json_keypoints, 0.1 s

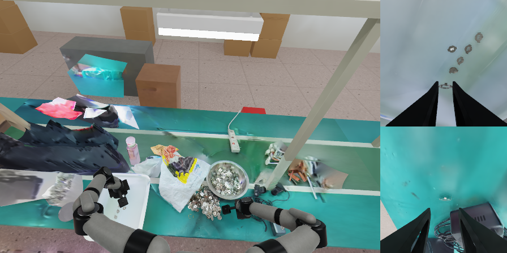R 354 -244 44, 0 -17 -99, 99 11 -1, 40. L 373 440 115, -1 0 -100, -55 83 0, 20. Camera -82 54 1170, 70 3 -71, 7 -100 3
{"right": {"points": [353.5, -224.1, 162.0, 324.1, -247.6, 44.2, 384.0, -240.7, 43.3]}, "left": {"points": [373.5, 440.0, 235.3, 361.8, 456.6, 115.4, 383.8, 423.3, 115.3]}}

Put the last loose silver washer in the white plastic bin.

{"right": {"points": [354.9, -223.1, 163.0, 326.5, -246.1, 44.8, 386.9, -238.5, 44.4]}, "left": {"points": [374.1, 442.5, 236.3, 365.7, 454.6, 116.3, 381.6, 431.1, 116.2]}}
